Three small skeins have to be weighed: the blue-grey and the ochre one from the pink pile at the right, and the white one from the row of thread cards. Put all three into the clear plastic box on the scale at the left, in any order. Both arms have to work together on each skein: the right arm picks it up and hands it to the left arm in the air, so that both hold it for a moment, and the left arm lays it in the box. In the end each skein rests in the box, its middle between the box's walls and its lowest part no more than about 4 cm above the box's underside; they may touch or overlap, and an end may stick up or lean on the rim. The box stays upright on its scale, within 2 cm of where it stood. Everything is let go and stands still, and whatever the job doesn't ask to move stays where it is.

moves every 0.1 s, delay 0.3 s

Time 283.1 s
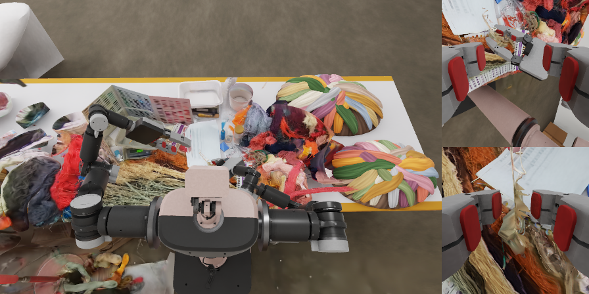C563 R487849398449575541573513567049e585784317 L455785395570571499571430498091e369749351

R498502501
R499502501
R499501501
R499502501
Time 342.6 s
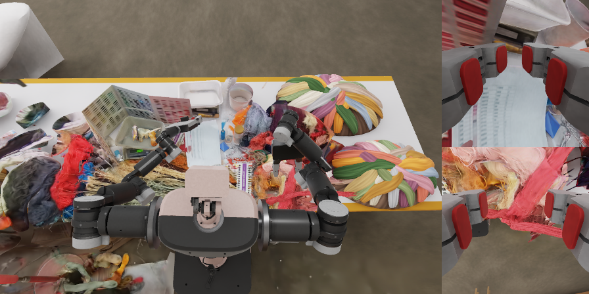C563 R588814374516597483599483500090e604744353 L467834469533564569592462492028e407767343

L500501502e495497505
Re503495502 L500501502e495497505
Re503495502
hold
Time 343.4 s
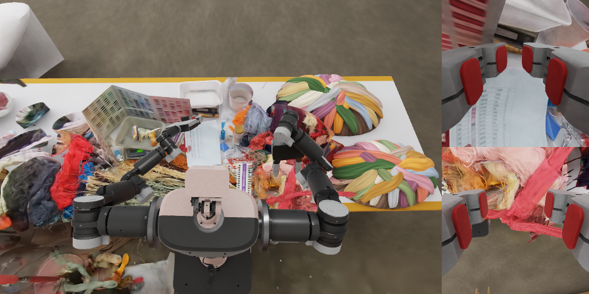C563 R588814374516597483599484500090e605743353 L468834471533564569592462492028e407765345

L506492499502501490518
L505493499502501489535
L504493499501501490528
L503494499501501491536
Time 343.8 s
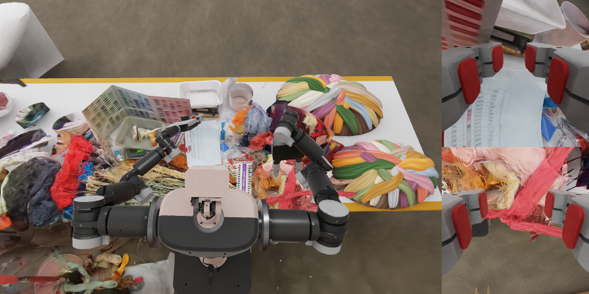C563 R588814374516597483599483500090e605743354 L470832470538561570589455490046e404767344

L502495500501501492525
L501498499501500496510
hold
hold
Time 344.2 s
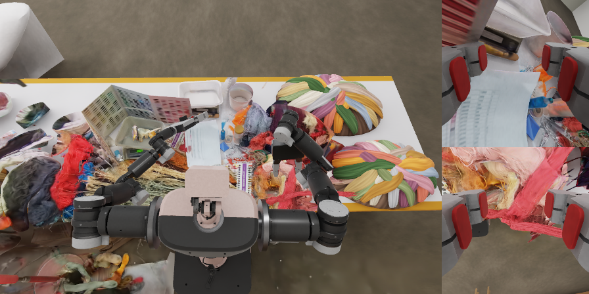C563 R588814374516597483599483500090e605743354 L471829470548553570581443488099e400769342

hold
hold
L501500500
L502500500
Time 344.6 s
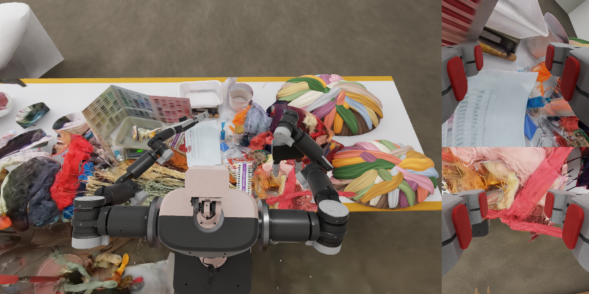C563 R588814374516597483599483500090e605743354 L471829470548553570581443488099e399770341

L502500499501501500500
L502500499
L502501499
L503500499
L502500499501501499500
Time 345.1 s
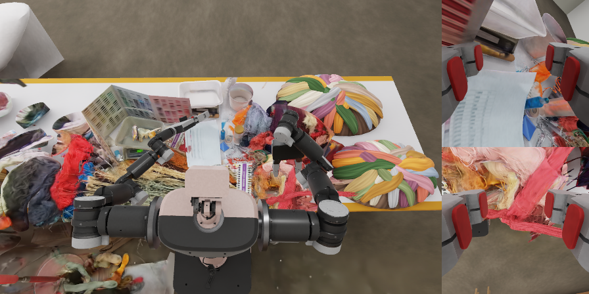C563 R588814374516597483599483500090e605743354 L472829470548552571581443487099e399770341

L502500499
L501501499
L503500499
L503500499501501499500
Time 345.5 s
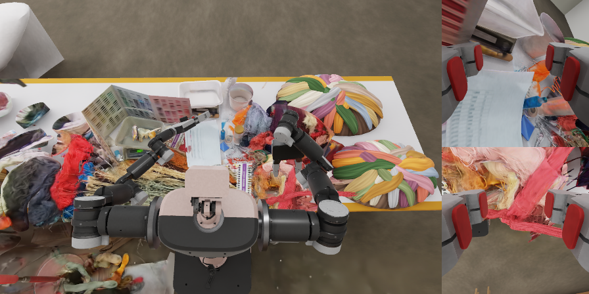C563 R588814374516597483599483500090e605743354 L473829470549551571580442486099e399770341

L502500499
L500501499
L502500500
L503501500
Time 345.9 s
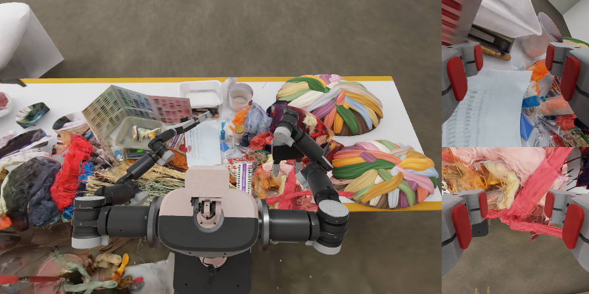C563 R588814374516597483599483500090e605743354 L474829469550550571580441484099e399770341

L503500500
L502500500
L502500501
L502501501
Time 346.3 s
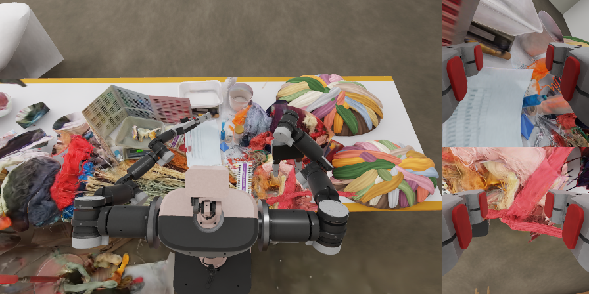C563 R588814374516597483599483500090e605743354 L475829469550550570580442484099e399771341

L503500500
L503500500
L503500500
L502501500
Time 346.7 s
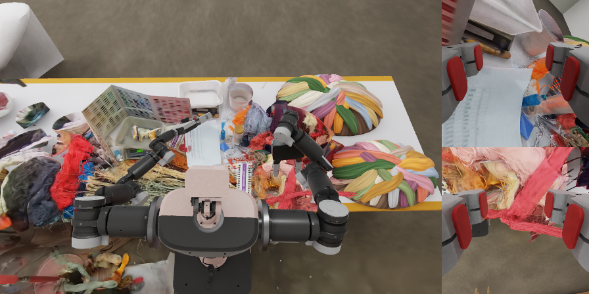C563 R588814374516597483599483500090e605743354 L476830469550550570580442484099e400770341

L502500500
L502500500
L502500501
L502501501
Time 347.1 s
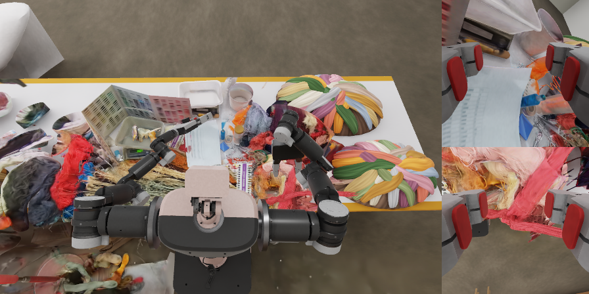C563 R588814374516597483599483500090e605743354 L477830469550550570580442484099e401770341

L502501501
L501501501
L501501502
L502501502
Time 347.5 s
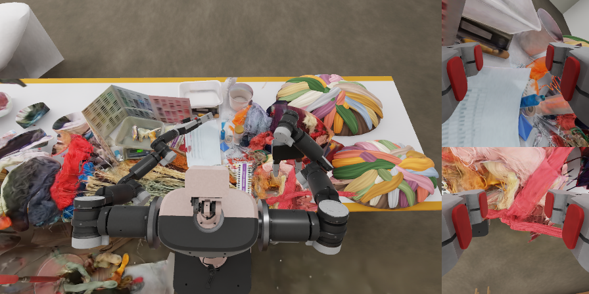C563 R588814374516597483599483500090e605743354 L478830469550550570580442485099e402770341

L502501501
L501501501
L501501502
L502501502
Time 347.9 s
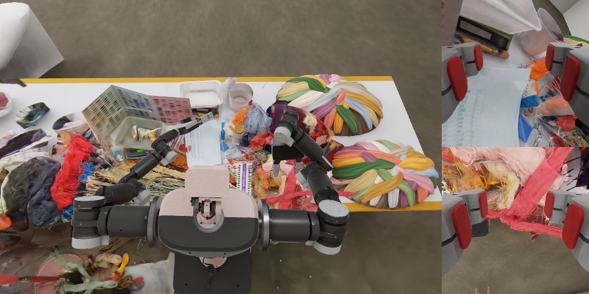C563 R588814374516597483599483500090e605743354 L478831470550550570580442485099e403769342

L502501501
L501501501
L500501502
L500501502
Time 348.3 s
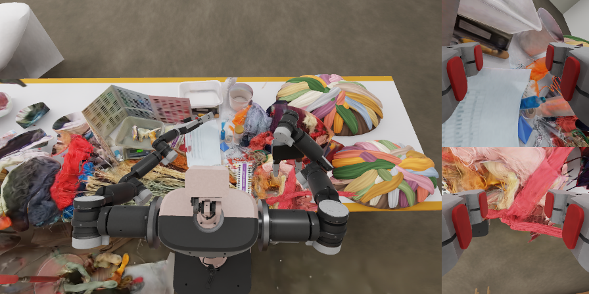C563 R588814374516597483599483500090e605743354 L479831470550550570580441485099e404768343

L500502502
L500502502
L500501502
L500501501
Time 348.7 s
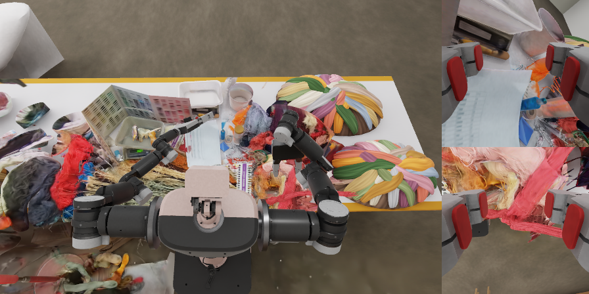C563 R588814374516597483599483500090e605743354 L479832471550550570580442485099e404767343

L500502501
L500502502
L500501502
L501501502
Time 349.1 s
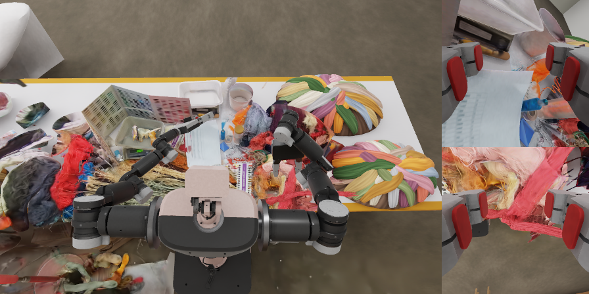C563 R588814374516597483599483500090e605743354 L478832472550550570580442485099e405766344

L501501502
L501502500
L501502500
L501502500
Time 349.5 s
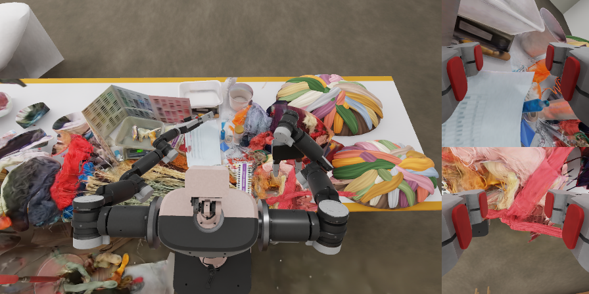C563 R588814374516597483599483500090e605743354 L479833473550550570580442485099e406765345

L500503500
L501503499
L501502499
L501502499
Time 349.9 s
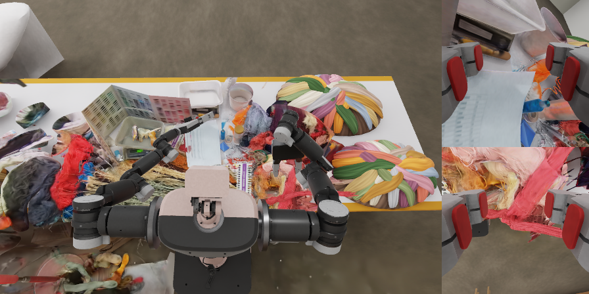C563 R588814374516597483599483500090e605743354 L479834473550550570580441485099e406764346

L500502499
L500502499
L500503499
L501503499
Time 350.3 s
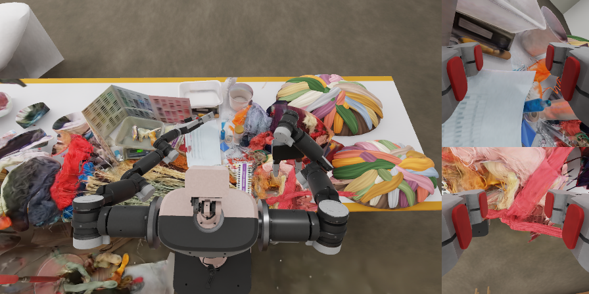C563 R588814374516597483599483500090e605743354 L479834473550550570580441485099e407764346

L501502499
L500502499
hold
L500502500
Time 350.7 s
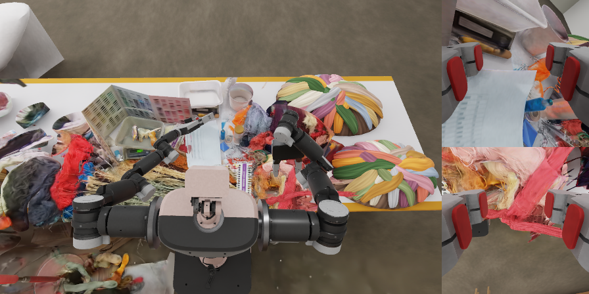C563 R588814374516597483599483500090e605743354 L479835472551550570580442484099e408764345

L501503499
L501503499
L500503499
L500503499
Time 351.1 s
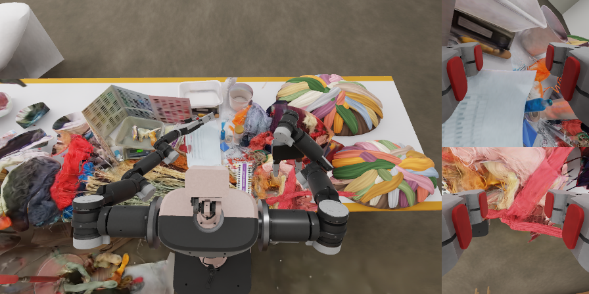C563 R588814374516597483599483500090e605743354 L479835472551549571579441484099e408763345

L500502499
L500502499
L500503499
L501503499
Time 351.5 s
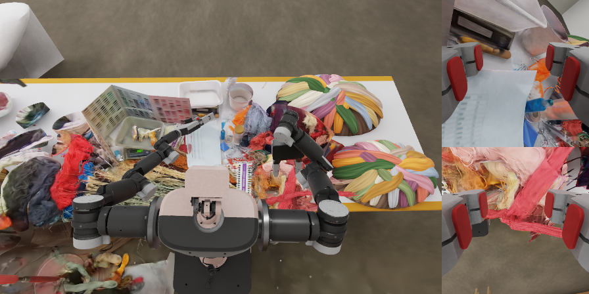C563 R588814374516597483599483500090e605743354 L480836472551549571579442484099e409763346

L501503499
L500500500
L500500500
hold
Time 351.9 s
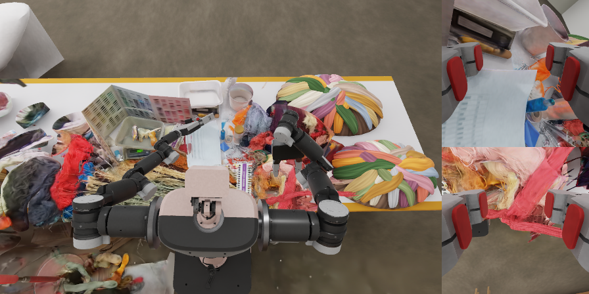C563 R588814374516597483599483500090e605743354 L480836472551549571580442483099e409763346

hold
hold
hold
L500501500
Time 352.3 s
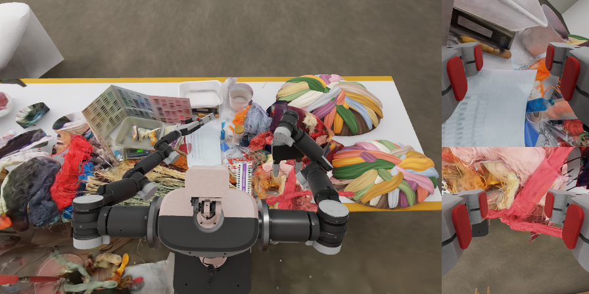C563 R588814374516597483599483500090e605743354 L480836472551549571580442483099e409762346

L500501501
L500501502
L500500503
L500500503
L500501502
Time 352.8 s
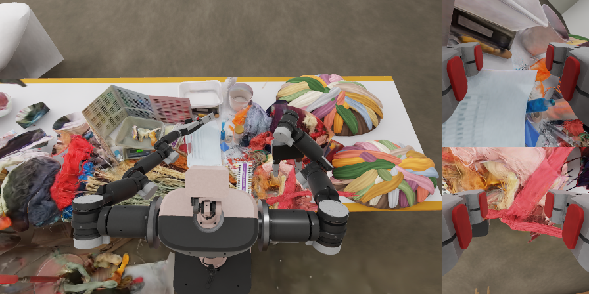C563 R588814374516597483599483500090e605743354 L479837473551549571580442483099e410760347

L500500502
hold
hold
hold
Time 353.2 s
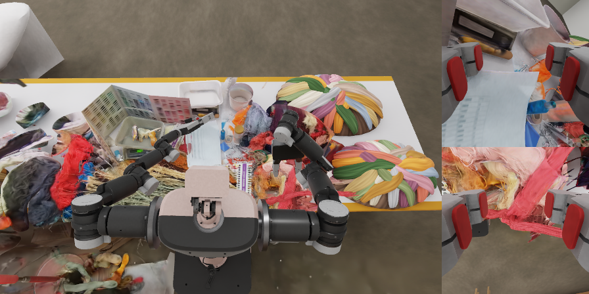C563 R588814374516597483599483500090e605743354 L479837474551549571579441484099e412756350

hold
hold
hold
L500500499502500501505
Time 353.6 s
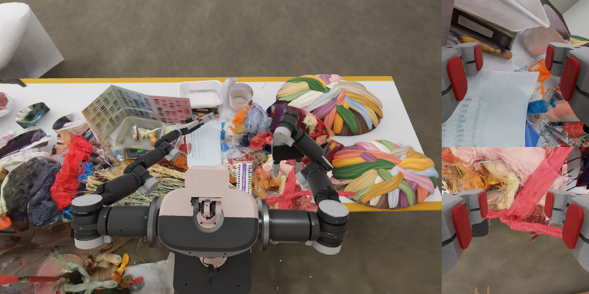C563 R588814374516597483599483500090e605743354 L480837474551549571579441484099e412755351

L499499498503500501505
L500499497503499500500
L500499497503500501500
L500500497503500501500
